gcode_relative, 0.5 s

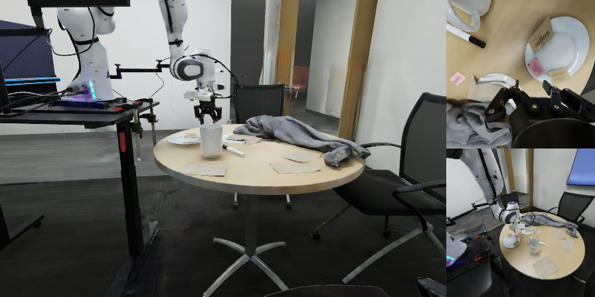R 495 38 68, 3 7 -100, -89 45 1, 68. Camera 618 -1175 332, -4 95 -29, 100 4 0

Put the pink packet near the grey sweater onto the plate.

G91 G1 X61.5 Y-25.9 Z-0.8 A-1.0 B0.5 C-13.7 S63.2
